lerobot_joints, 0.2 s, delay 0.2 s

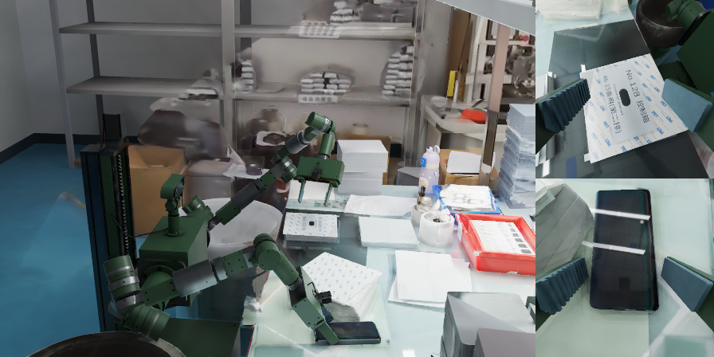R joints 64 45 -45 -73 123 74 7, 618 -521 26, 57 10 -82, 17 -99 0, 86. L joints -39 75 -9 -52 -147 98 44, 543 107 108, -17 -65 -74, -97 26 0, 86. Torso joints 155. Base. Camera 618 -1776 873, -11 93 -34, 99 12 0
{"right_j1.pos": 64.0, "right_j2.pos": 45.0, "right_j3.pos": -45.1, "right_j4.pos": -72.7, "right_j5.pos": 122.7, "right_j6.pos": 74.0, "right_j7.pos": 6.5, "right_grip.pos": 100, "left_j1.pos": -38.5, "left_j2.pos": 75.5, "left_j3.pos": -8.9, "left_j4.pos": -51.7, "left_j5.pos": -146.9, "left_j6.pos": 98.1, "left_j7.pos": 43.7, "left_grip.pos": 100, "t1.pos": 155.2, "forward.pos": 0.0, "left.pos": 0.0, "turn_left.pos": 0.0}

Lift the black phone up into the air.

{"right_j1.pos": 63.9, "right_j2.pos": 44.7, "right_j3.pos": -45.2, "right_j4.pos": -73.4, "right_j5.pos": 122.4, "right_j6.pos": 73.4, "right_j7.pos": 6.8, "right_grip.pos": 100, "left_j1.pos": -38.5, "left_j2.pos": 75.5, "left_j3.pos": -8.9, "left_j4.pos": -51.7, "left_j5.pos": -146.9, "left_j6.pos": 98.1, "left_j7.pos": 43.7, "left_grip.pos": 100, "t1.pos": 155.2, "forward.pos": 0.0, "left.pos": 0.0, "turn_left.pos": 0.0}
